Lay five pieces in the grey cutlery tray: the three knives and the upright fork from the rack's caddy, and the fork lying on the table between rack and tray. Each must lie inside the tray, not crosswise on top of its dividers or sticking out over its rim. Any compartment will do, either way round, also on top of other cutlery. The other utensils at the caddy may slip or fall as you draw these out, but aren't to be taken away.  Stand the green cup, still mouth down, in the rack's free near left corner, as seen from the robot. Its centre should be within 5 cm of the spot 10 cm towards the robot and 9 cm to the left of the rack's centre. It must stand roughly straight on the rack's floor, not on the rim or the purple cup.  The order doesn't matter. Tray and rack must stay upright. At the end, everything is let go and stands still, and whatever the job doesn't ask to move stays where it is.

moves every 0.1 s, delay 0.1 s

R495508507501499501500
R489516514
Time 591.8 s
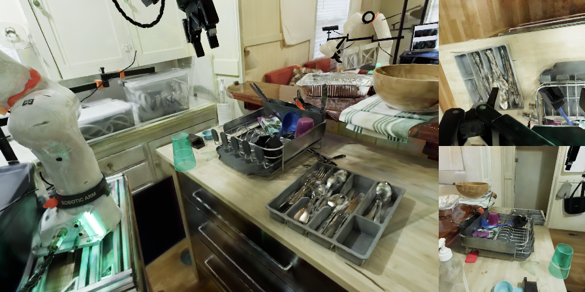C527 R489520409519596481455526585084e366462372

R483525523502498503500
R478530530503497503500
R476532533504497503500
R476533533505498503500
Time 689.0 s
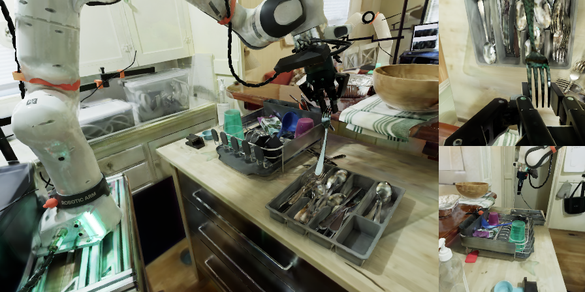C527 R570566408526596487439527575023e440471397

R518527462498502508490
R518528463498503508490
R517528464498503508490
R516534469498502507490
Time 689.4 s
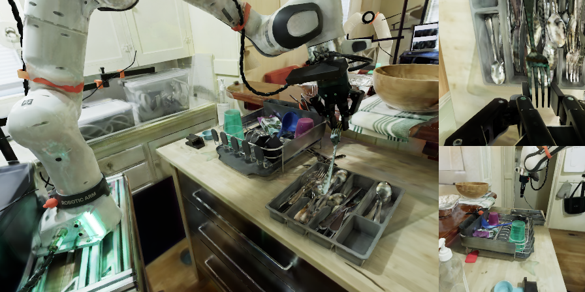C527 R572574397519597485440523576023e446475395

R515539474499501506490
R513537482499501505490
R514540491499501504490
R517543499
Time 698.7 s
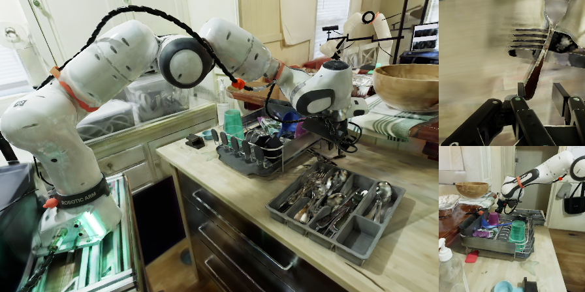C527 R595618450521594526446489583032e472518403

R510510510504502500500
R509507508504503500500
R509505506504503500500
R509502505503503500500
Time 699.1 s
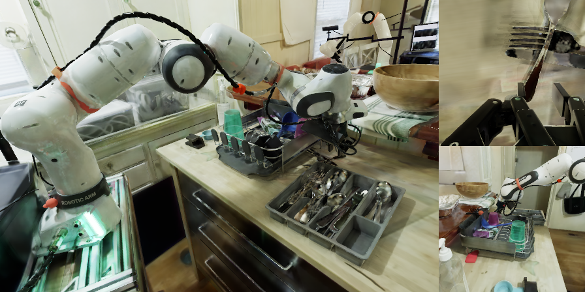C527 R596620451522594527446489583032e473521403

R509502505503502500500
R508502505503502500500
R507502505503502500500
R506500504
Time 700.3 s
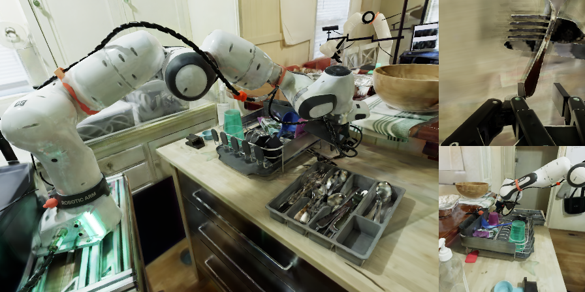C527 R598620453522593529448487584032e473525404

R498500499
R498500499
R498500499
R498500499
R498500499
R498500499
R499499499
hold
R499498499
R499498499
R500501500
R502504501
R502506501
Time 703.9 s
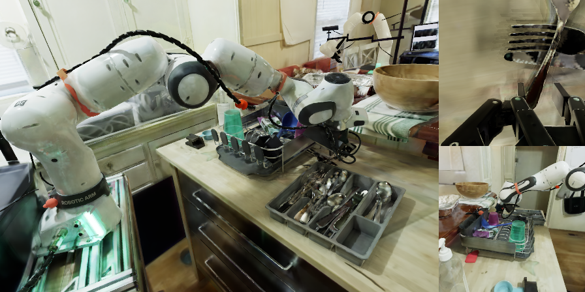C527 R598625453522593529448486584029e474529404

R500500500500500500471
R500500500500500500480
R499500500500500500485
R500500500500500500485
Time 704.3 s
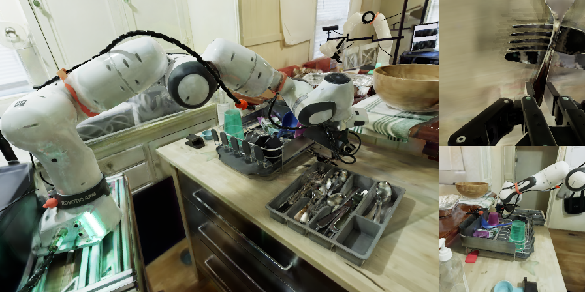C527 R598626453522593529448486584015e474529404

R500500500500500500485
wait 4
R500486499
R500472497
R500451491
R499430485
R497436485
R493450487
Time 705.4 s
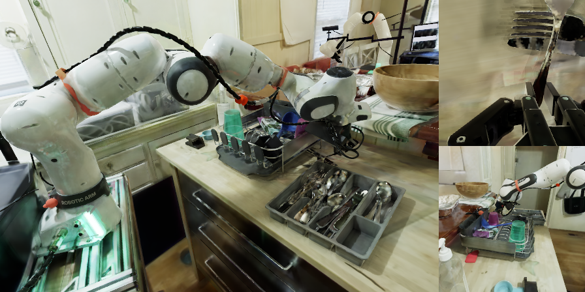C527 R600616452523593530448486584015e474525403

R491469490
R491482493
R492488495
R493487496
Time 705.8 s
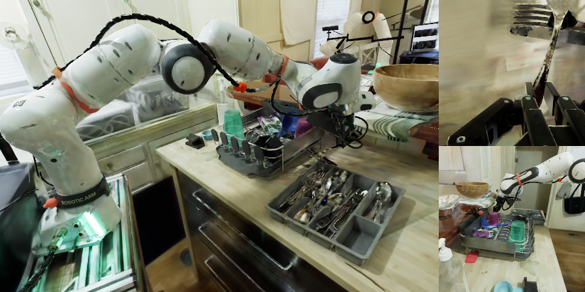C527 R599612450522593530448485584015e473520402

R495485496
R496487496
R496492497
R497498498
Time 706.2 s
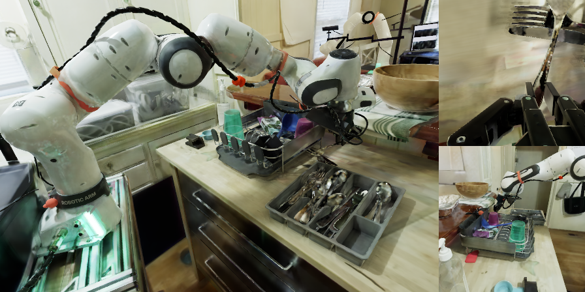C527 R598607449522593530448486584015e472516401

R498503499
R501504500
R502503501
R504502501
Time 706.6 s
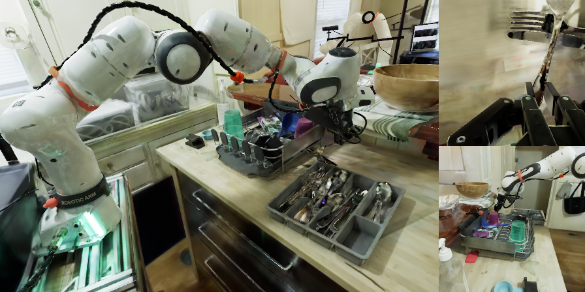C527 R597608449521593529448485584015e472515401

R504501501
R504501501
R504501501
R504501501
R504501501
R504501501
R504501501
R504501501
R503501501
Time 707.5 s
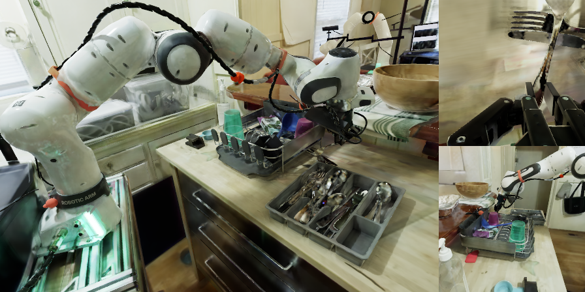C527 R597608449521593529448486584015e472515401

R502501501
hold
hold
hold
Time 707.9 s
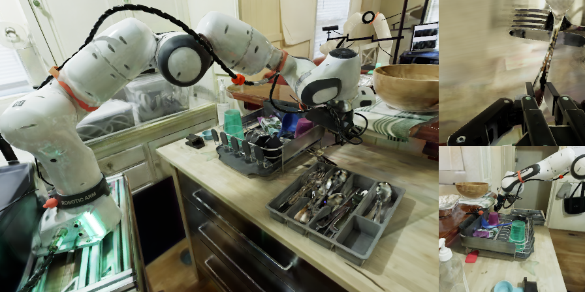C527 R598608449522593529448486584015e472516401

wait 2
R492497491500499500490
R484494481500497499490
R474491470499495499490
R464488462499495500490
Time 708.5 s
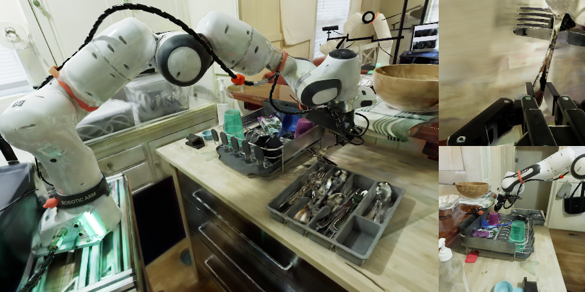C527 R598609446524593529446488583015e471513399

R455484459500494501490
R449482459500494501490
R445483461500494502490
R442485462500494501490
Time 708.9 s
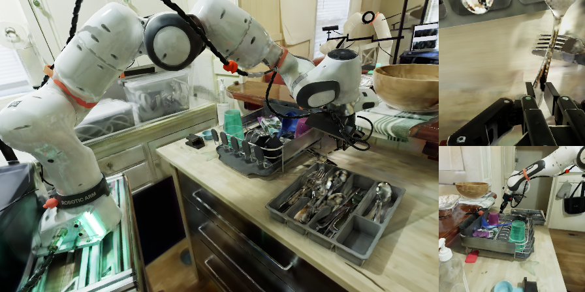C527 R592606435524593529441490580015e468503393

R440488464501494501490
R440490465501494501490
R439492465501494501490
R439493465500494500490
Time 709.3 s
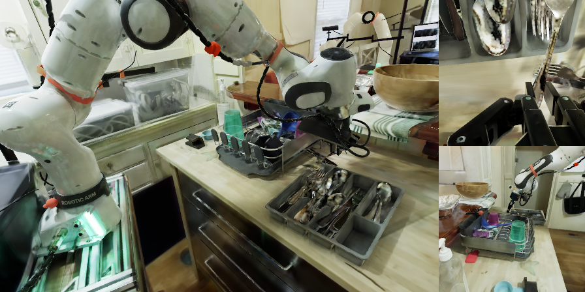C527 R582605424522593530436491576015e463492387

R440494466500495500490
R440495466500495500490
R440495466500495500490
R441494467500495499490
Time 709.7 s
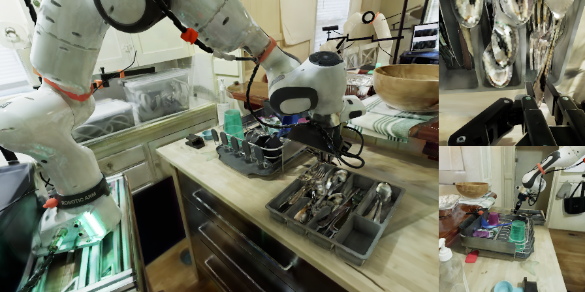C527 R570605414521593531431492572015e457484382

R453493476500496499490
R458501481
R464507486500498500490
R467513488
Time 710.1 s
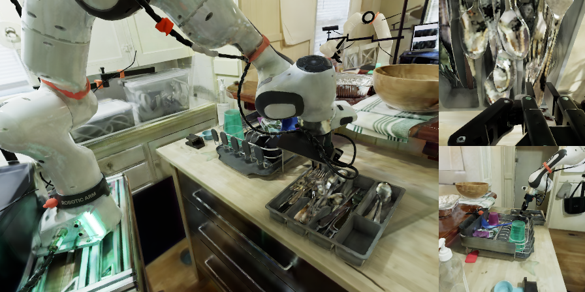C527 R562606407521593531428493569015e453480378

R472510491
R478510494
R484509497
R487509499
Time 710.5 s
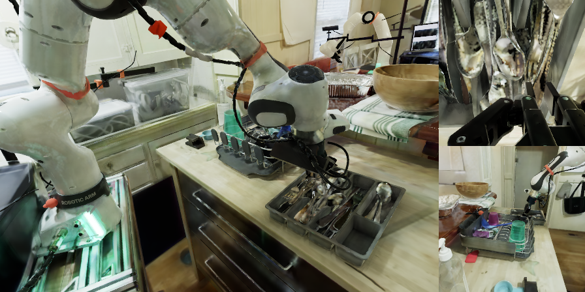C527 R558610405521593531427493568014e453480377

R489509500
R490510499
R490510499
R491510499
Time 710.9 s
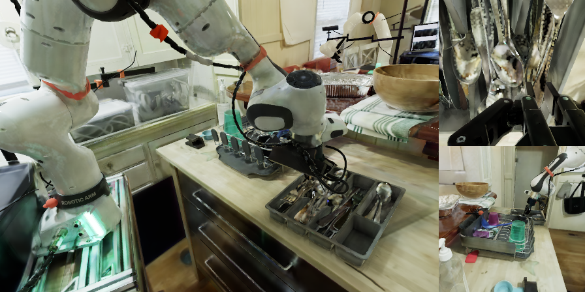C527 R557613405521593531427494568014e454481376

R491509499
R491506499
R492503499
R492500499
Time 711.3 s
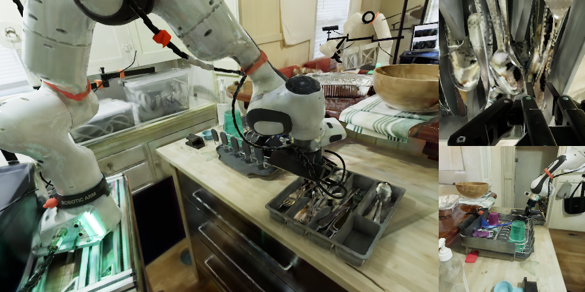C527 R557616405521593530427494568014e455482376

R493499499
R493499500
R493499500
R492499499
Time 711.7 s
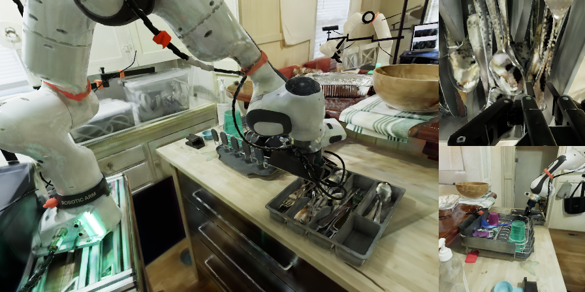C527 R557616405521593531428493569014e455482376

R493499499
R494498499
R496497499
R497496500
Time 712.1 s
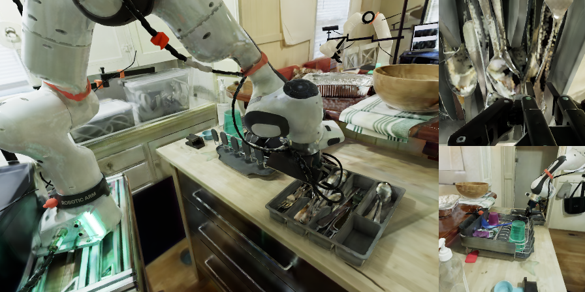C527 R555617405521593532428492569014e455482376

R498496500
R499496500
R499498500
hold
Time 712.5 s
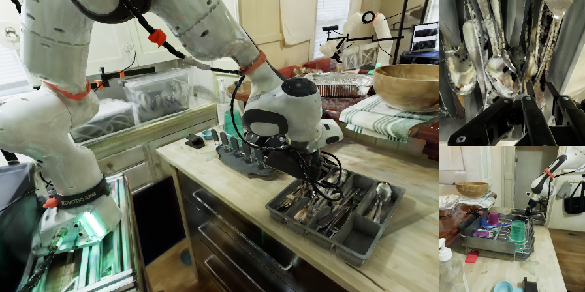C527 R555615405521593531428493569014e454481376

hold
hold
hold
hold
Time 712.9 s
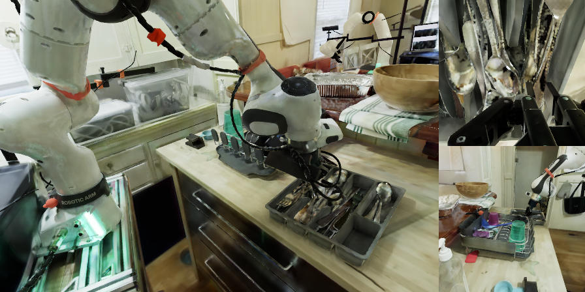C527 R555615405521593531428493569014e454481376

R501501500500499500514
R501501500500499500512
R501501500500499500512
R501501500500499500505
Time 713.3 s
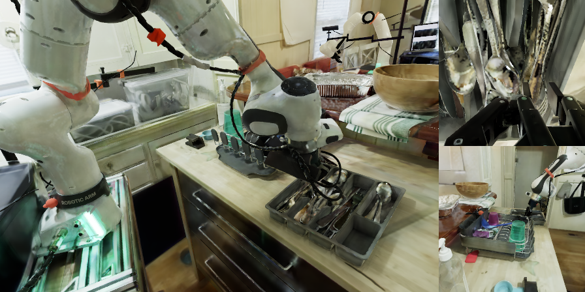C527 R555615405521593531428493569026e454481376

hold
hold
hold
hold
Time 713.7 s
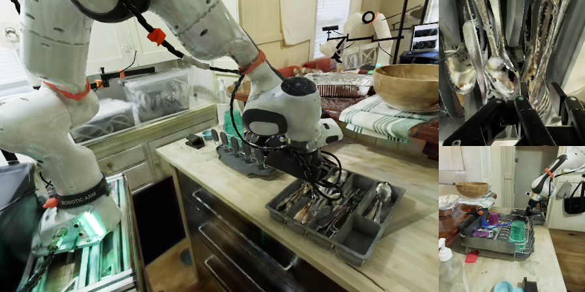C527 R555615405521593531427493568026e453480376

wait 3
R498480498
R496458496
R493437494500500500540
R489423492500501500540
R485417491499502501540
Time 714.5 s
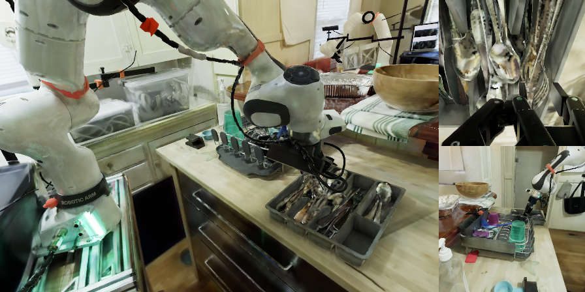C527 R556603404521592533426493567038e448476376

R480419491499502501540
R480444492499502502538
R481469493498503502529
R484491495498503502520
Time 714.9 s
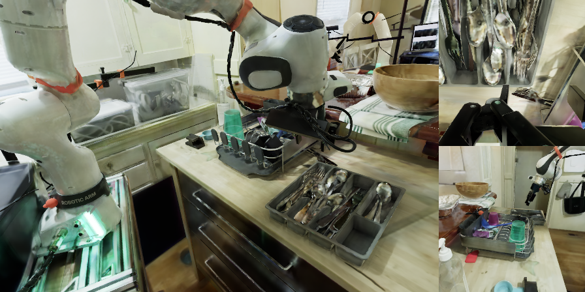C527 R554582403522592533426493567073e437468378

R488503496498503502511
R491505497499503502500
R493503497499503502500
R496501497
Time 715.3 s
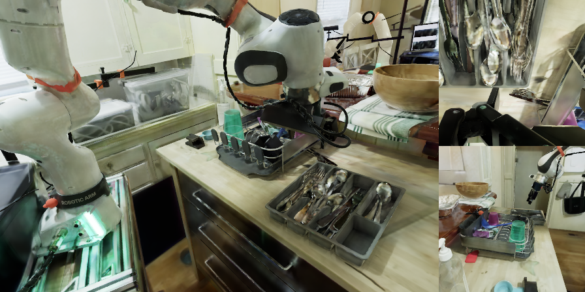C527 R552583403521592533427492568084e435466379

R498499497
R499498498
R499497499
R499498500
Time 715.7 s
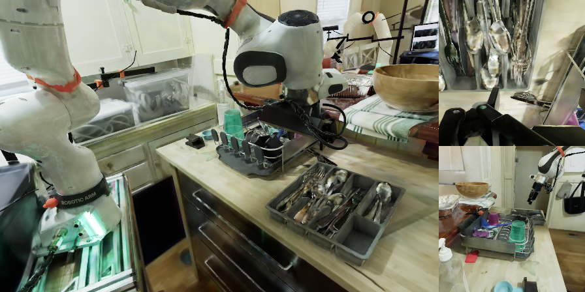C527 R551583402520592532428492569084e434466379

hold
hold
hold
hold
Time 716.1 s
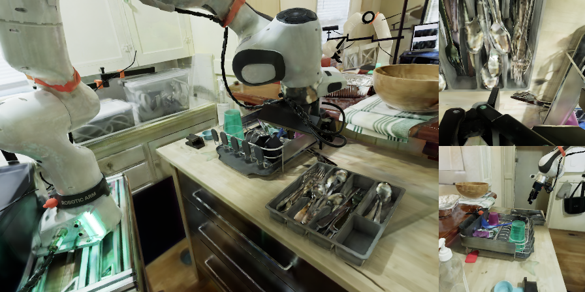C527 R551583402521593532428492569084e434466379

hold
hold
hold
hold
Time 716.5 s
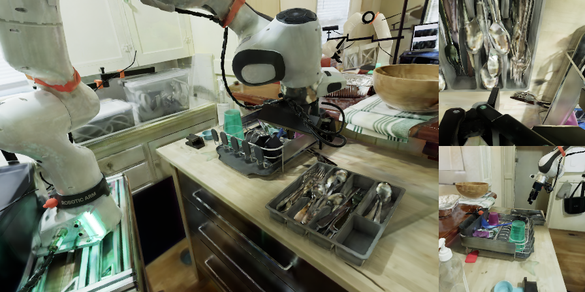C527 R551583402520593532428492569084e434466379

hold
hold
hold
hold
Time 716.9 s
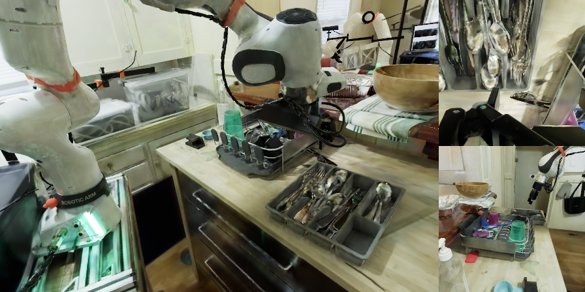C527 R551583402520593532428492569084e434466379

hold
hold
hold
hold
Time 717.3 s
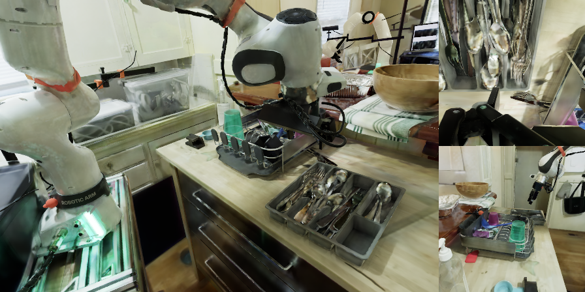C527 R551583402521593532428493569084e434466379

done
